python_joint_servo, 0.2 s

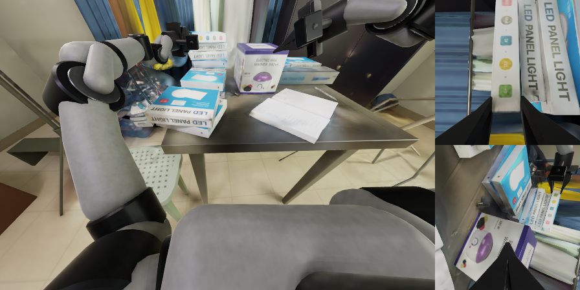R joints 31 114 91 -119 46 -11 -51, 493 -105 175, 57 65 -50, 34 37 86, 0. L joints 48 167 58 -54 56 -30 -1, 762 186 177, 86 -51 0, 0 0 -100, 31. Torso joints 201. Base. Camera 63 61 233, 70 0 -72, 1 -100 0
right.servo_j([0.542, 1.987, 1.581, -2.079, 0.795, -0.195, -0.890])
right.gripper.move(0.000)
left.servo_j([0.830, 2.917, 1.015, -0.940, 0.980, -0.531, -0.011])
left.gripper.move(0.031)
torso.move(0.201)
base.move(0.000, 0.000, 0.000)

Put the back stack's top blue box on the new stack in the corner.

left.servo_j([0.806, 2.891, 1.025, -0.985, 0.964, -0.515, -0.007])
left.gripper.move(0.025)
base.move(0.000, 0.000, 0.001)
